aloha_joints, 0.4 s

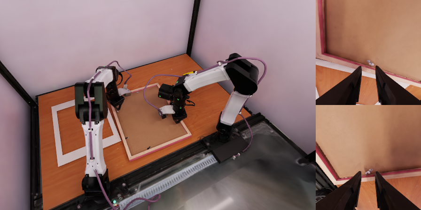R joints 40 90 49 -49 0 -35, 187 -146 39, 0 0 -100, 97 -26 0, 28. L joints -25 133 111 -69 0 46, 407 116 46, -1 1 -100, -94 -33 1, 28. Camera -250 178 782, 59 -29 -76, -44 -90 0
[-0.429, 2.329, 1.945, -1.198, -0.004, 0.799, 0.32, 0.706, 1.567, 0.858, -0.858, 0.001, -0.611, 0.32]

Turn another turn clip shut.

[-0.435, 2.351, 1.890, -1.128, -0.009, 0.796, 0.33, 0.697, 1.605, 0.828, -0.793, 0.001, -0.621, 0.33]
